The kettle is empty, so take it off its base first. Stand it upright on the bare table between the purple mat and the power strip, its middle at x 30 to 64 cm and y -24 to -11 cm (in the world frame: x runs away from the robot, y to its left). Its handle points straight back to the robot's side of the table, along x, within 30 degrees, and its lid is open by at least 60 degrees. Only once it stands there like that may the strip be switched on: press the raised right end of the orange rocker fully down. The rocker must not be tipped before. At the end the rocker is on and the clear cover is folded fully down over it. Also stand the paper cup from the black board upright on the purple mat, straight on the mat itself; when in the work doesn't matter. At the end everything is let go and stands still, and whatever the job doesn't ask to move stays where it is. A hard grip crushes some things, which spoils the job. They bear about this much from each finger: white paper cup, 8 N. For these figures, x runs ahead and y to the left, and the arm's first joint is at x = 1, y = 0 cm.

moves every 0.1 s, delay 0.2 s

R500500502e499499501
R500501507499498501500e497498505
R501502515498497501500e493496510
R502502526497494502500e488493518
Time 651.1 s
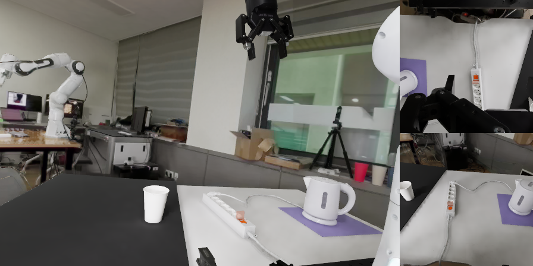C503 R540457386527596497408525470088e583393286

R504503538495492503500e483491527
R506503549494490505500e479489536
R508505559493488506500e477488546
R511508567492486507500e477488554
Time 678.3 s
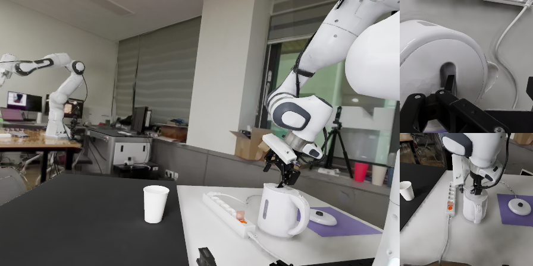C503 R576549456479588542460453579088e596408367

R498505500
R498505500
R498505499
R499505499
R499505499
R499505499
R499502499501500502500
R499500499503500502500
R499497499505500504500
R499495499507500505500
R499493498508499506500
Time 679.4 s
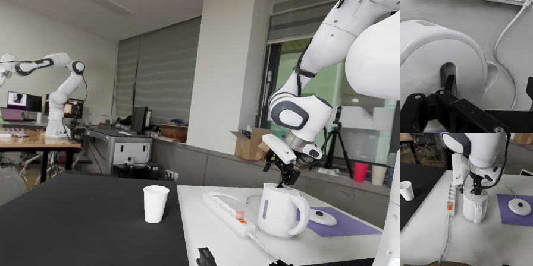C503 R576549457479587544461451578088e596408367

R499491498509499506500
R499491497510499506500
R499490496510499506500
R499489496511498507500
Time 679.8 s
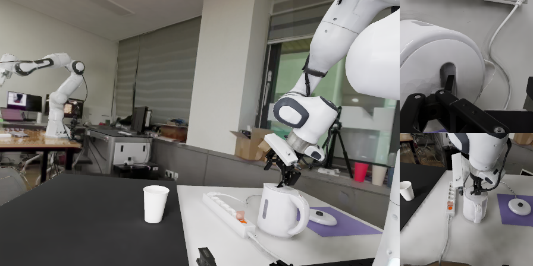C503 R577547457476584549463445575088e593406365

R499489495511498507500
R500489495511499507500
R500489494511499506500
R500490493510499506500
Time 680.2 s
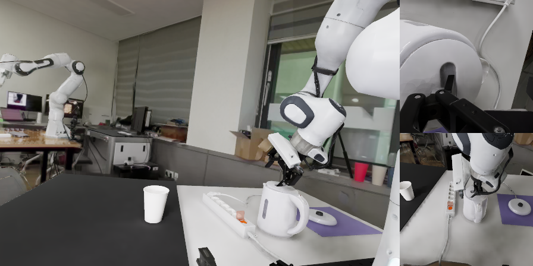C503 R577545457472578556465437570088e592404363

R500491494508499505500
R500494494506499504500
R500495494505500503500
R502487491504500503500
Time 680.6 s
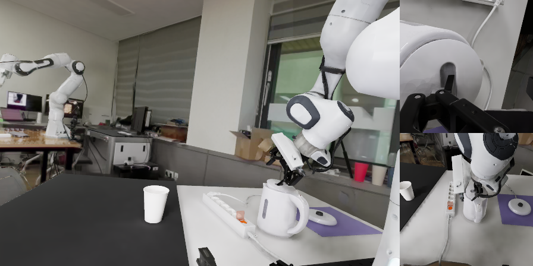C503 R577543456470574561466432566088e592402360

R503479487503500503500
R504474486500500501500
R505469484496500499500
R504470486492501497500
